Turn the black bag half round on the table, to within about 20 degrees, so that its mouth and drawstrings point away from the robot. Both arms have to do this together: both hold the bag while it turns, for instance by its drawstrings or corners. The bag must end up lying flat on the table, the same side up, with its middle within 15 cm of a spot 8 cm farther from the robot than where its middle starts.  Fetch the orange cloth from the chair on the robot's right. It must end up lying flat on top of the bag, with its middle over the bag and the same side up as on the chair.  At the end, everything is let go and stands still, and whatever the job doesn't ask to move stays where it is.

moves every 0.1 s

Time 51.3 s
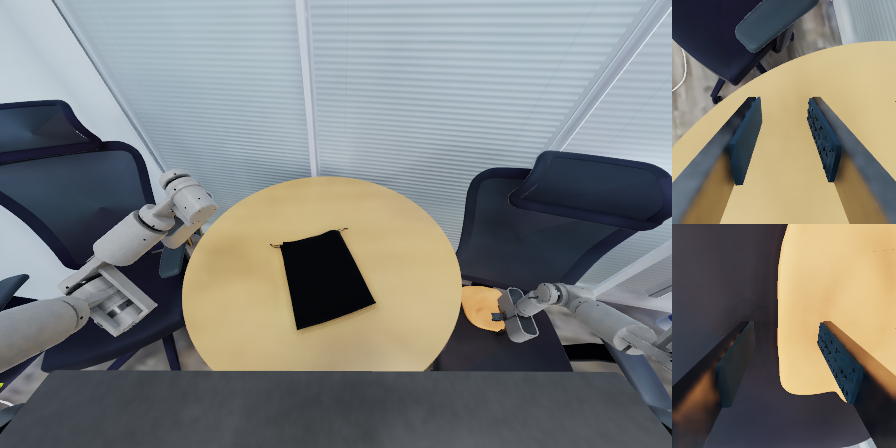C544 R668728339510599507517492598046e657607279 L385633373458587527538489592033e379598311 E500545

R499513500
R499509500
R499504500
hold
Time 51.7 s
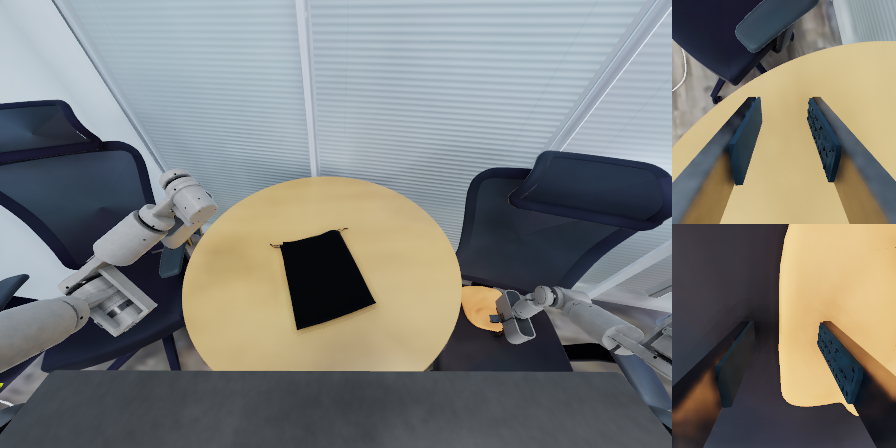C544 R668731339510599507517492598046e654609280 L385633373458587527538489592033e379598311 E500545

hold
hold
hold
R500501500
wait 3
R501503501
R501504500
R500502500
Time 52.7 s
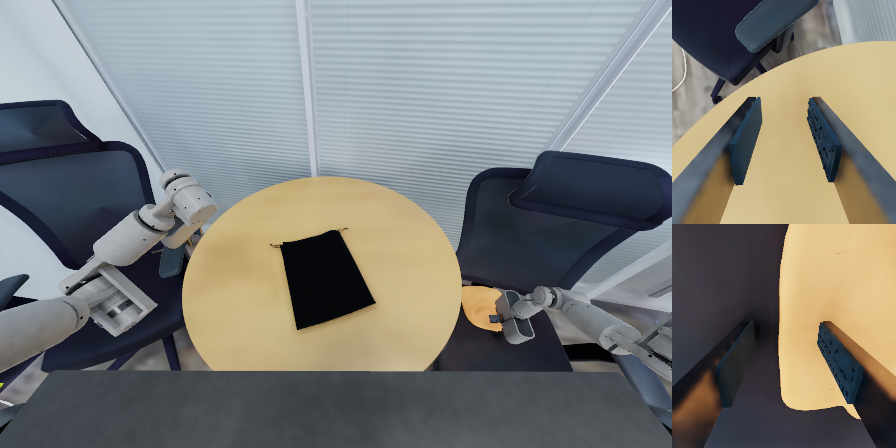C544 R668732339510599507517492598046e653609281 L385633373458587527538489592033e379598311 E500545

hold
hold
hold
R500501500500500501460
R500501500500500501460
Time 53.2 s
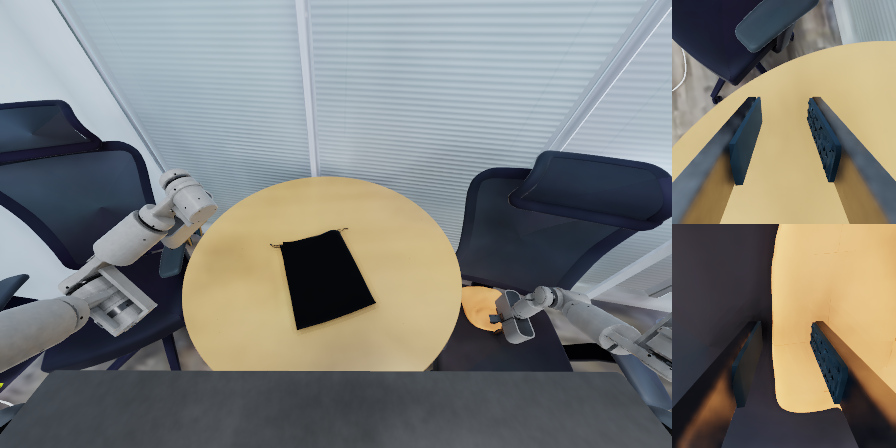C544 R668732340510599508517491598028e653609281 L385633373458587527538489592033e379598311 E500545

R500500500500500500465
R500500500500500500478
R500501500500500500492
R500500500500500500492
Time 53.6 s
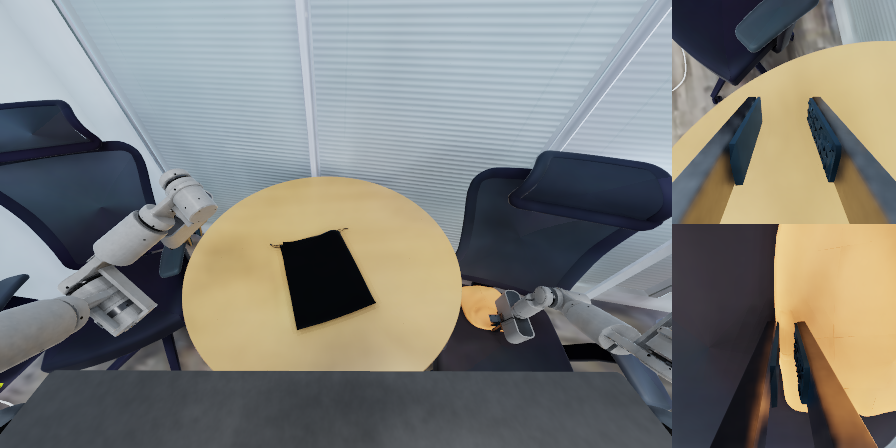C544 R668732339510599507518491598009e653609281 L385633373458587527538489592033e379598311 E500545

R499500500500500500492
hold
R500501500
R500502500
hold
R500500500
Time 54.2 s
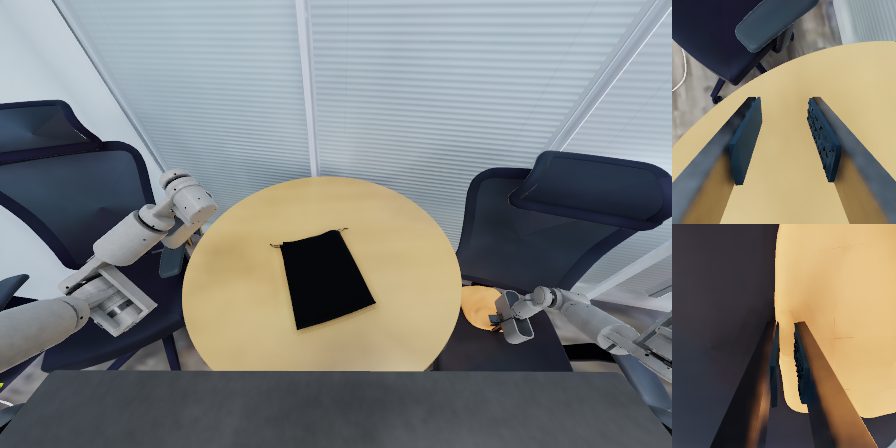C544 R668732339510599507518491598009e653610281 L385633373458587527538489592033e379598311 E500545

hold
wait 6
R498498493
R497496486
R497498470
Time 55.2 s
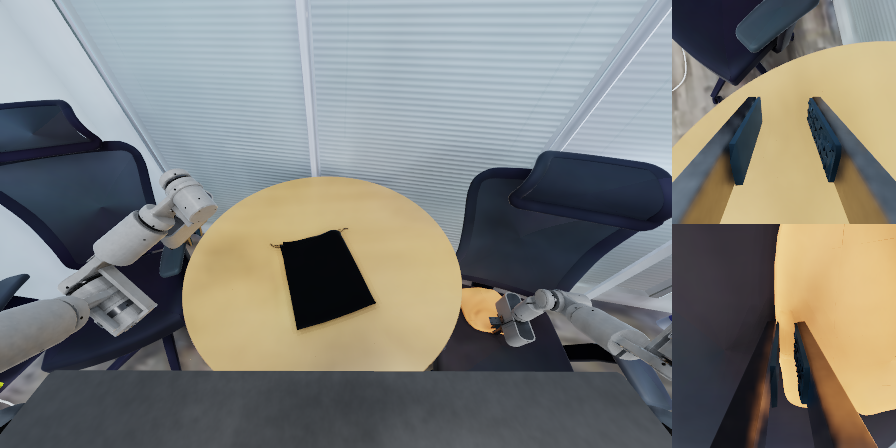C544 R666732335510599508518491598009e657608276 L385633373458587527538489592033e379598311 E500545

R495499459
R494500450
R493500447
R494501448
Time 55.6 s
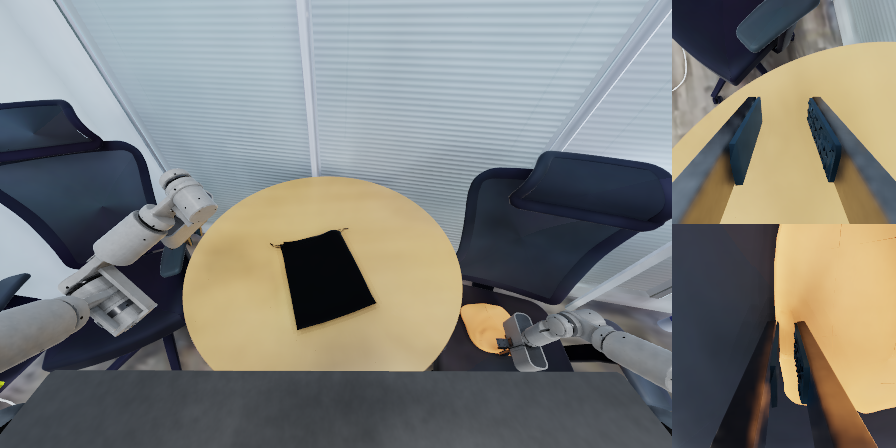C544 R663731318510599507518491598009e667604264 L385633373458587527538489592033e379598311 E500545

R495500453
R496500467
R498500478
R499498493
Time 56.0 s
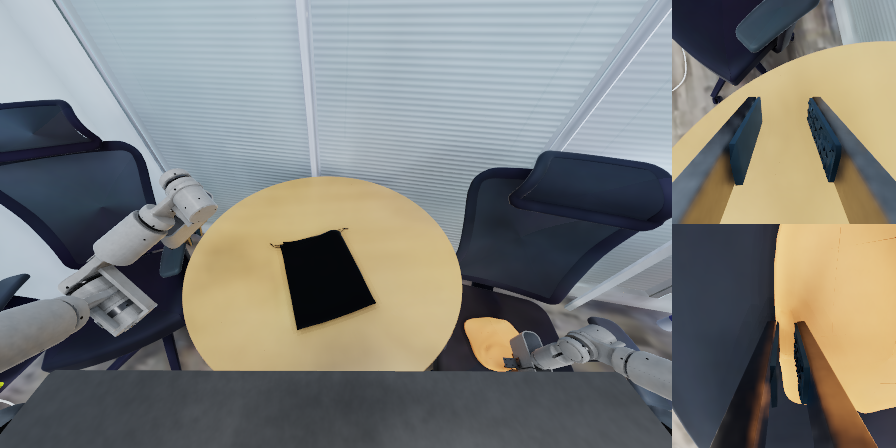C544 R661732302510599507518492598009e672599257 L385633373458587527538489592033e379598311 E500545

R501495503
R502490511
R503486515
R504481521
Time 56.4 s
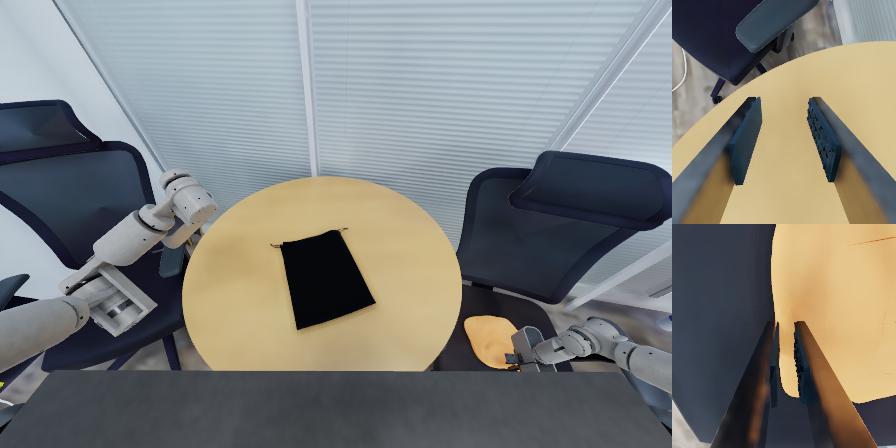C544 R662727306510599506517492598009e673597258 L385633373458587527538489592033e379598311 E500545

R504477524
R505471529505500499492
R506466532508500499492
R508461535510500498492
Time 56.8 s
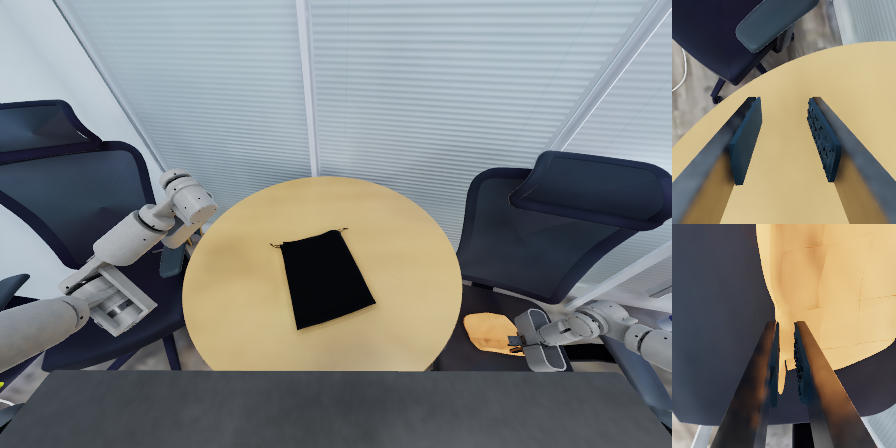C544 R664717316511599512517487598009e675592260 L385633373458587527538489592033e379598311 E500545

R507458538513500498492
R508457538510500498492
R509457537506500498492
R507457536503500499492
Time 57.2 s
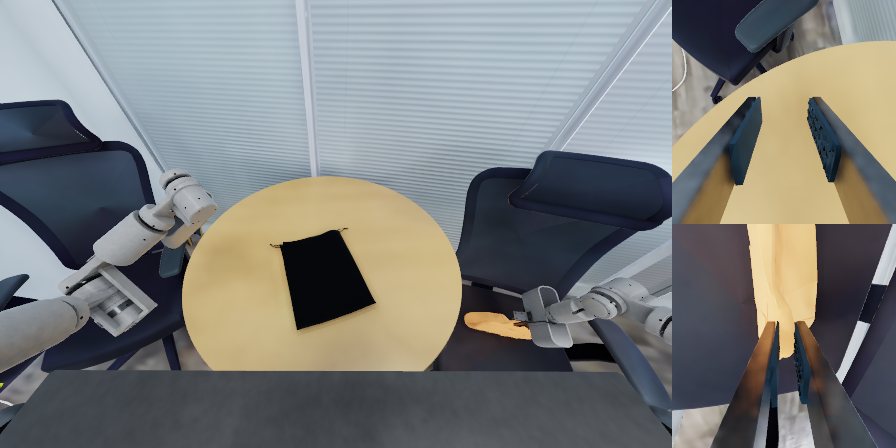C544 R667697334514596526517472595009e679583260 L385633373458587527538489592033e379598311 E500545

R506458534
R504457528501500502492
R503457521501500503492
R503453511501501505492
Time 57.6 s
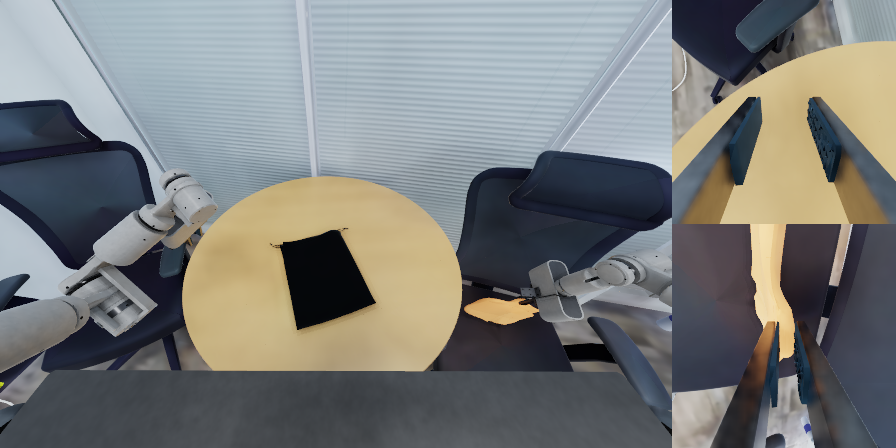C544 R669679345510596527517472594009e680577263 L385633373458587527538489592033e379598311 E500545

R501449505502501508492
R501445502502500508492
R501443501501500507492
R500442501501501504492
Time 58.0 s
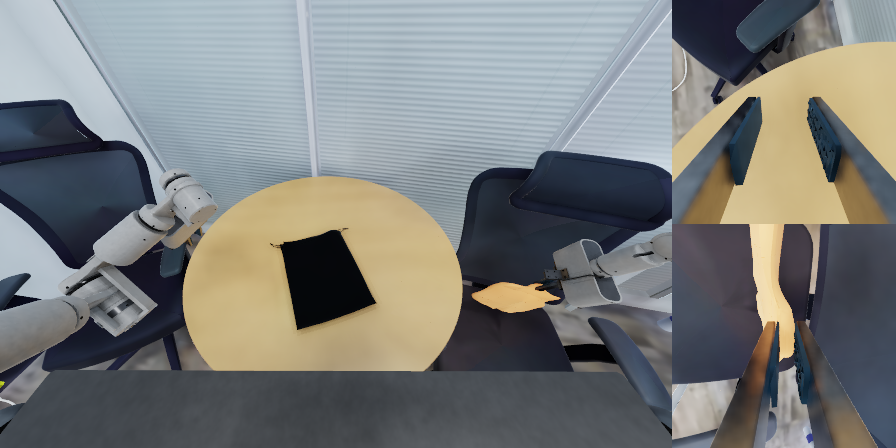C544 R669655346501596528521472594009e683566258 L385633373458587527538489592033e379598311 E500545

R500442500
R500442500
R501442501
R500444501
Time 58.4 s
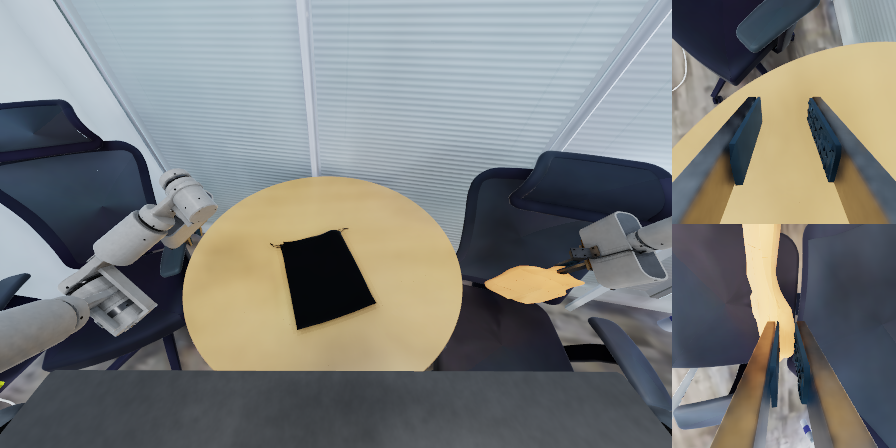C544 R669631346500596529521472594009e684561258 L385633373458587527538489592033e379598311 E500545

R500446501
R500453501
R499459501
R499467501
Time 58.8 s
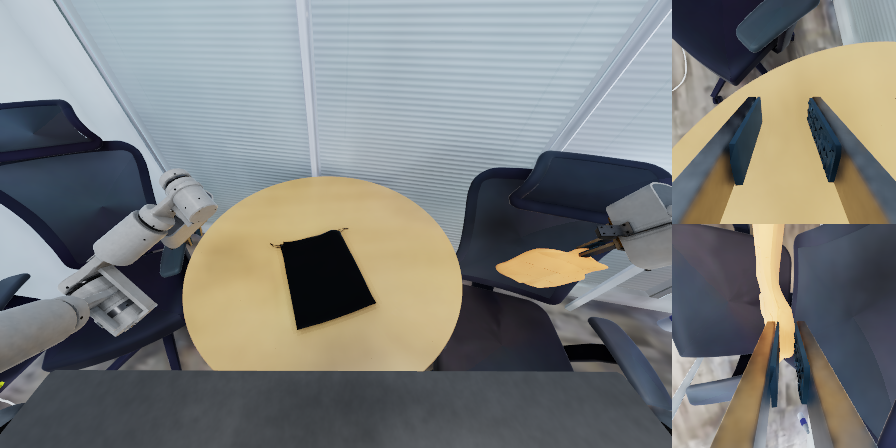C544 R669612346500596529521472594009e683559262 L385633373458587527538489592033e379598311 E500545

R499472501e497504514
R500481500e497504512
R500489500
R499494500
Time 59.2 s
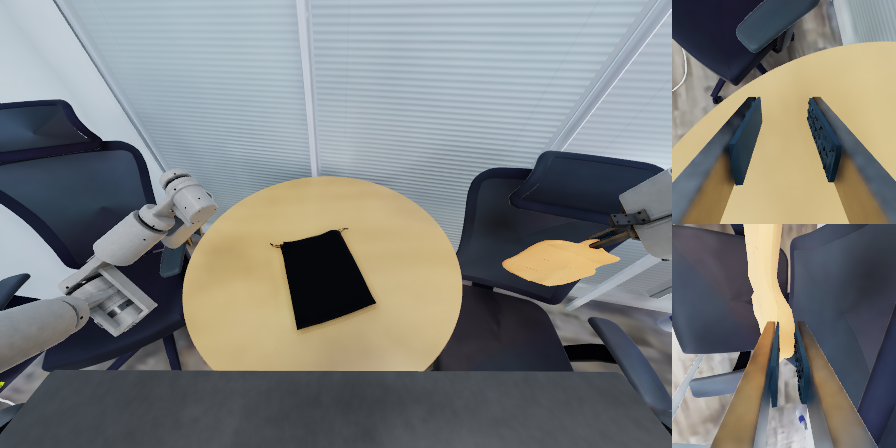C544 R669605346500596529521472594009e682560266 L385633373458587527538489592033e379598311 E500545

hold
hold
hold
hold
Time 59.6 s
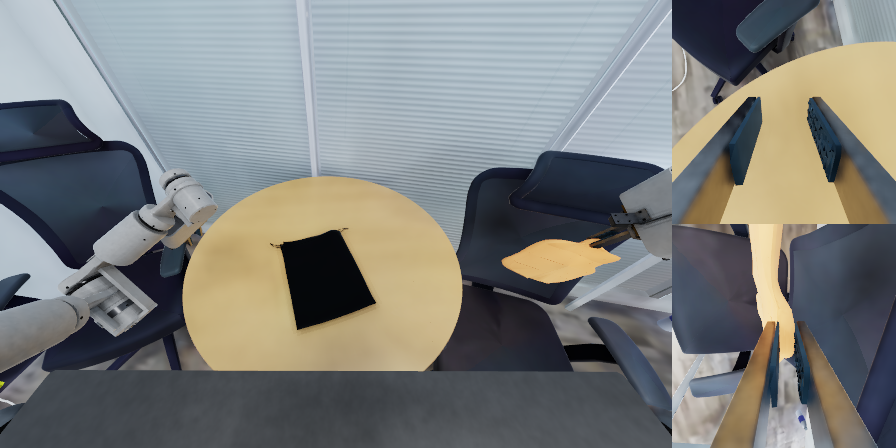C544 R669604346500596529521472594009e682560266 L385633373458587527538489592033e379598311 E500545

hold
hold
hold
hold
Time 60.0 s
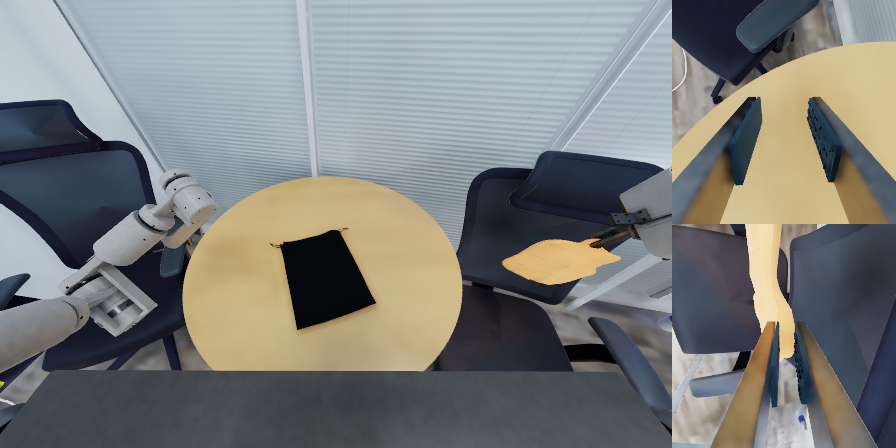C544 R669604346500596529521472594009e682560266 L385633373458587527538489592033e379598311 E500545

hold
hold
hold
hold
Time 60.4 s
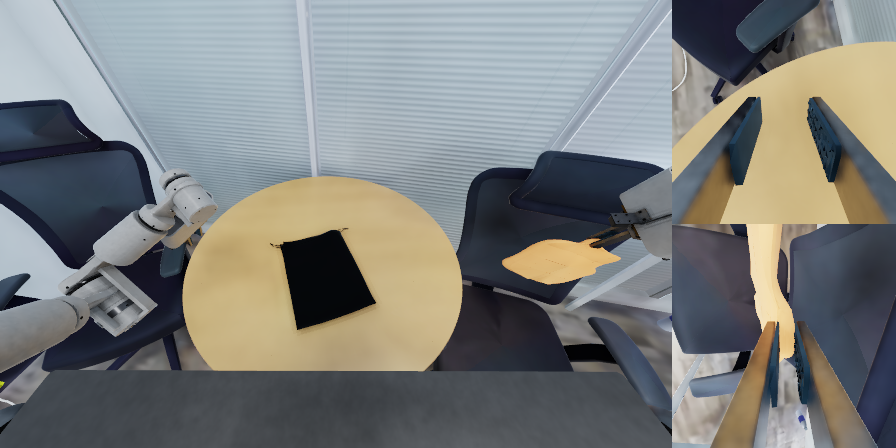C544 R669604346500596529521472594009e682560266 L385633373458587527538489592033e379598311 E500545

hold
hold
hold
hold
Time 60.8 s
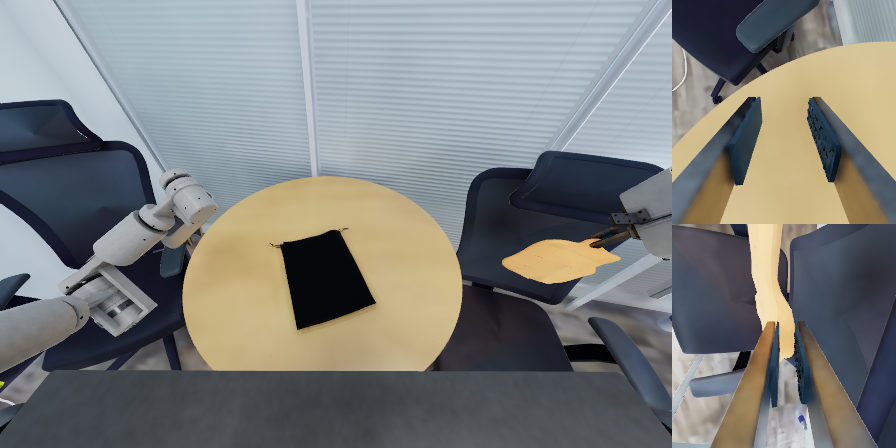C544 R669604346500596529521472594009e682560266 L385633373458587527538489592033e379598311 E500545

hold
hold
hold
hold
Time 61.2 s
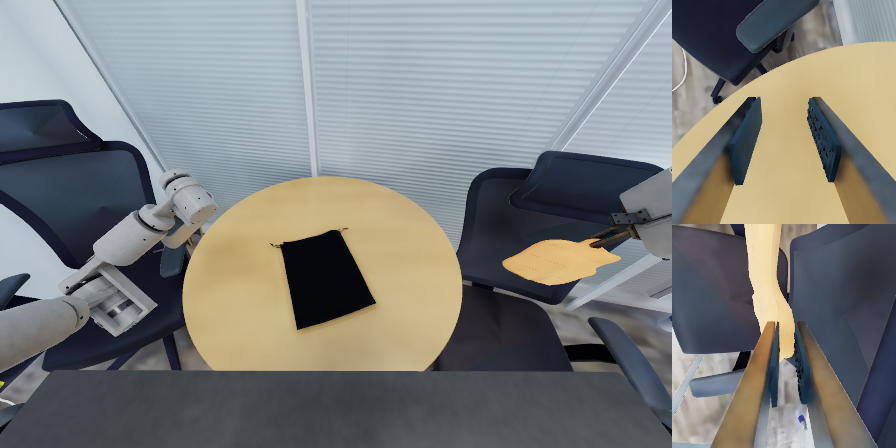C544 R669604346500596529521472594009e682560266 L385633373458587527538489592033e379598311 E500545

hold
hold
hold
hold
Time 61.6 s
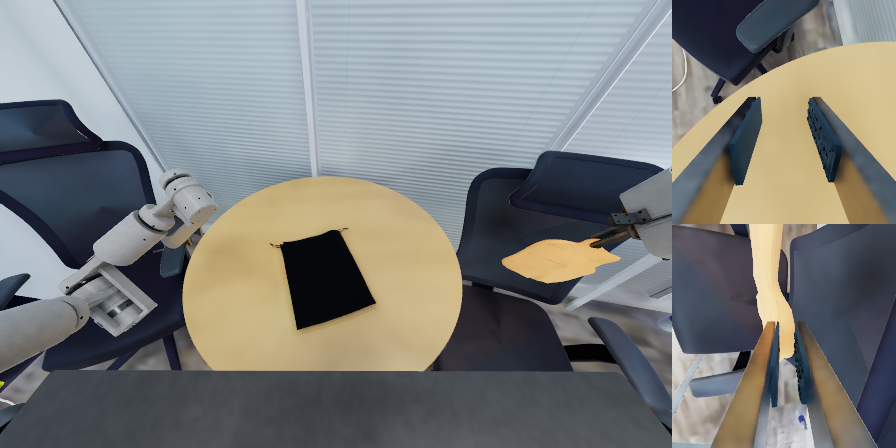C544 R669604346500596529521472594009e682560266 L385633373458587527538489592033e379598311 E500545

hold
hold
hold
hold
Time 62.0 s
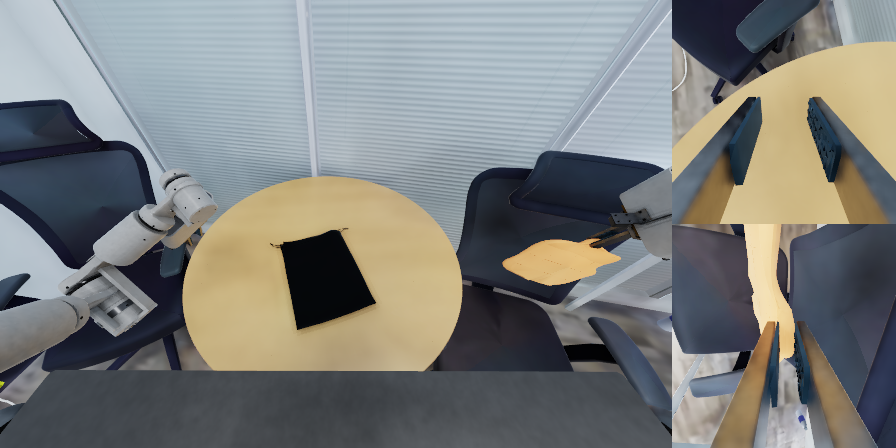C544 R669604346500596529521472594009e682560266 L385633373458587527538489592033e379598311 E500545

hold
hold
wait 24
R496501500500499500492
R491501501
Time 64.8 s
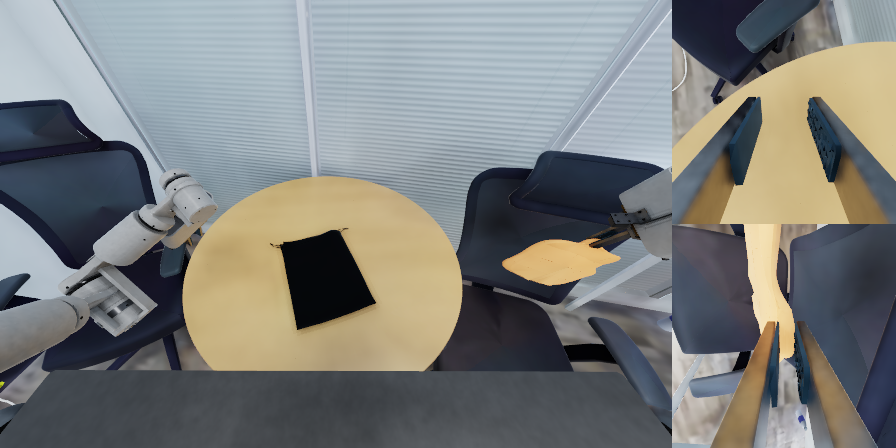C544 R668604346500596529521472594009e682560266 L385633373458587527538489592033e379598311 E500545

R484500501499498499492
R479500501499497499492
R472500502500496499492
R467500502500495499492
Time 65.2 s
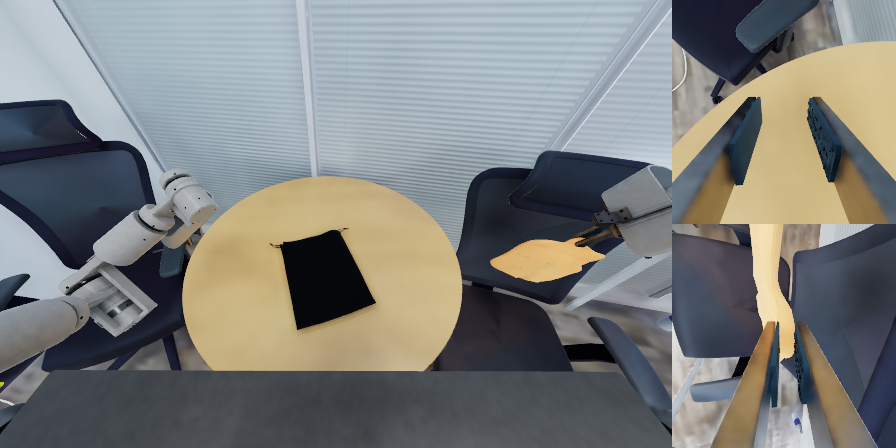C544 R658604347500596528516472595009e680562272 L385633373458587527538489592033e379598311 E500545

R461500503499493498492
R456500503499492498492
R449500504499490497492
R444500504498489497492
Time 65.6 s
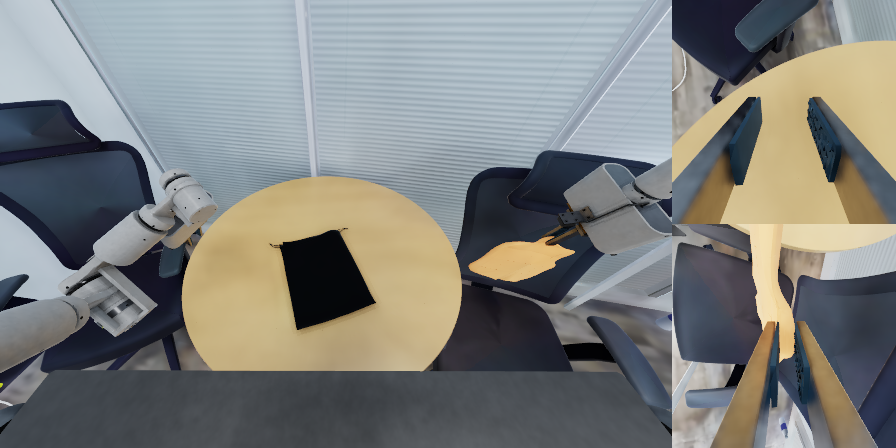C544 R641604348500596527505473596009e674565282 L385633373458587527538489592033e379598311 E500545

R440500504498487497492
R438500504499486496492
R438500504499485496492
R438500505498484496492
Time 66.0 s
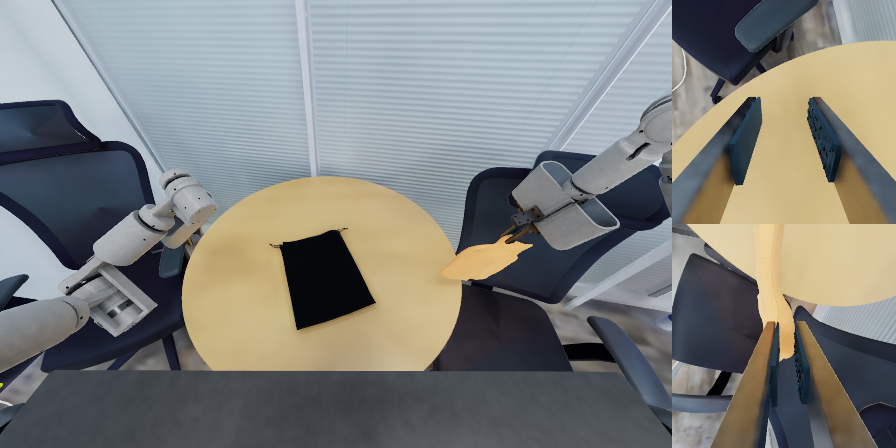C544 R612604349500597524481477595009e658567302 L385633373458587527538489592033e379598311 E500545

R438500504498484498492e463490532
R438499504498483501492e466488526
R438499504498483503492
R437500504498483504492
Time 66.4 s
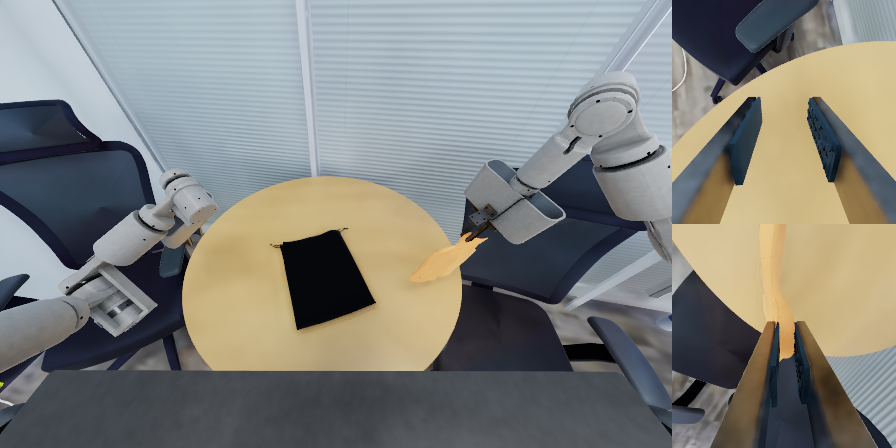C544 R586604351493598520459479589009e642565313 L385633373458587527538489592033e379598311 E500545

R437500503498482505492
R438500503499482506492
R438501503500482507492
R438500503500482507492
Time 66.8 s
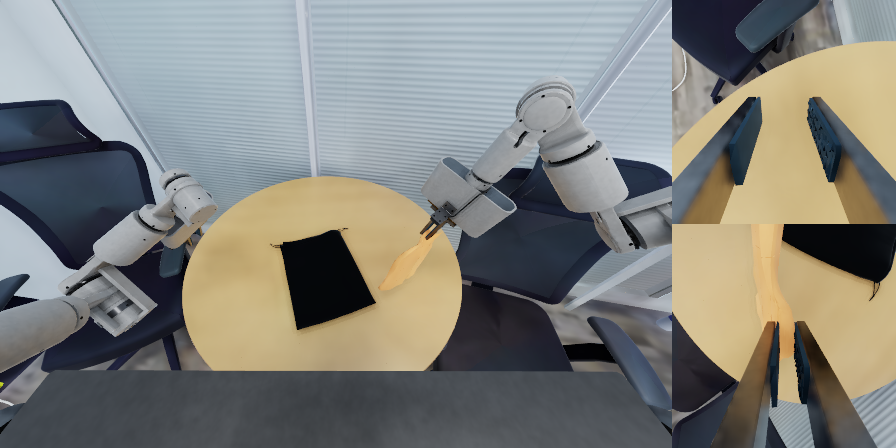C544 R560604352479597515438475575009e627566320 L385633373458587527538489592033e379598311 E500545

R437500503501483508492
R437501503501483509492
R438501503502484509492
R438501503503485510492
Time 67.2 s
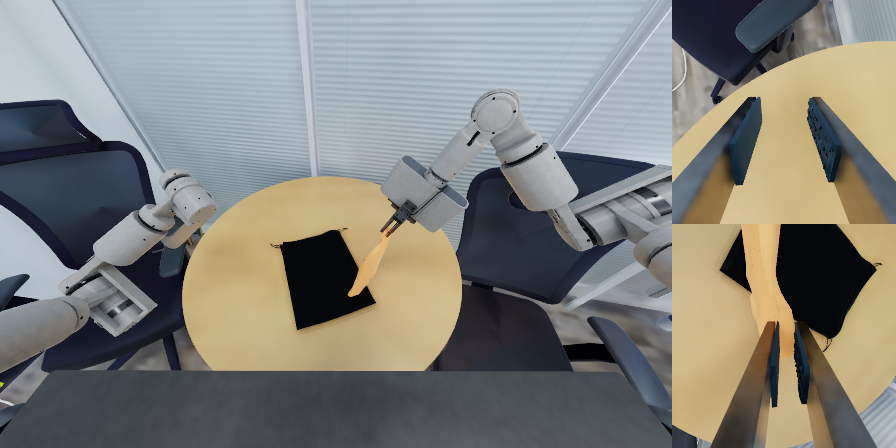C544 R533603354463592511426464556009e613568322 L385633373458587527538489592033e379598311 E500545

R438501502503485510492
R438502502504486510492
R437502503506487509492
R438502503507488509492
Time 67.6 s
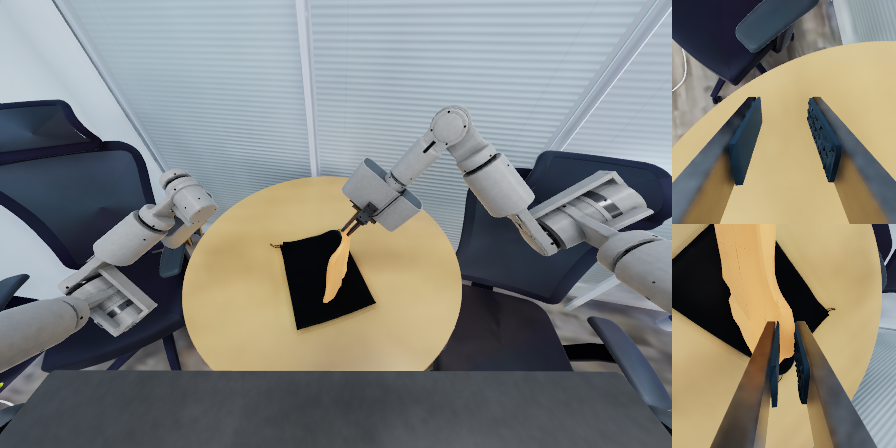C544 R507604356448585509422449537009e599572322 L385633373458587527538489592033e379598311 E500545

R438502503509489509492
R439503503510490508492
R442503502510491507492
R445502502509492506492
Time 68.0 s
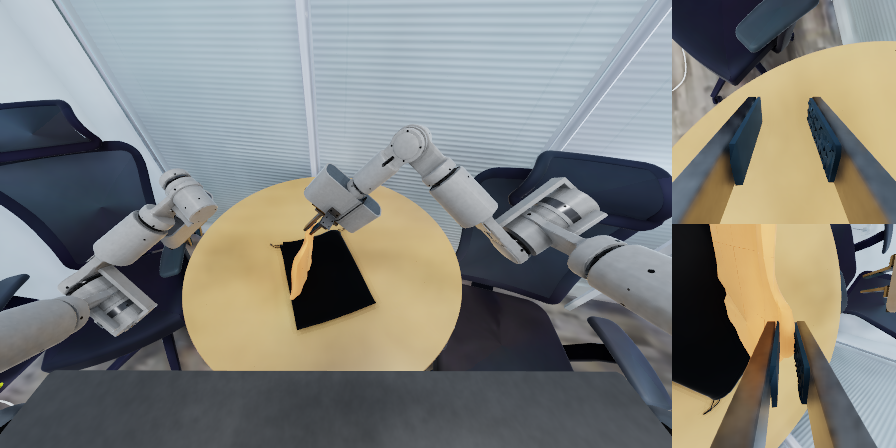C544 R482605357437577512425436517009e586575320 L385633373458587527538489592033e379598311 E500545

R451502502507494506492
R456502501506495505492
R463502502504497504492
R466501501503498504492
